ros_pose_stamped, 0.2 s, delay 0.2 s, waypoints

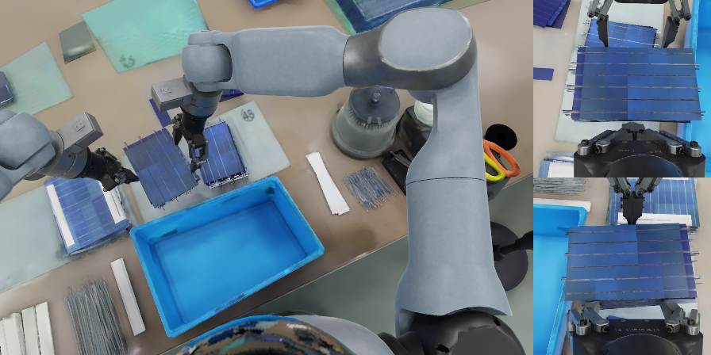R 528 -1 144, -4 35 -94, 99 12 1, 81. L 518 115 149, 6 -35 -94, -99 -15 -1, 2. Camera 91 -20 944, 36 -16 -92, -39 -92 0
right_pose: {position: {x: 0.5283, y: -0.0010, z: 0.1438}, orientation: {x: -0.652, y: -0.737, z: -0.121, w: 0.132}}
right_gripper: {position: 0.0813}
left_pose: {position: {x: 0.5175, y: 0.1150, z: 0.1485}, orientation: {x: 0.744, y: -0.643, z: 0.139, w: 0.115}}
left_gripper: {position: 0.0016}

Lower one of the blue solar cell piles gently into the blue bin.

right_pose: {position: {x: 0.4388, y: -0.0262, z: 0.1540}, orientation: {x: -0.642, y: -0.748, z: -0.109, w: 0.127}}
right_gripper: {position: 0.0800}
left_pose: {position: {x: 0.4348, y: 0.0539, z: 0.1592}, orientation: {x: 0.738, y: -0.652, z: 0.132, w: 0.114}}
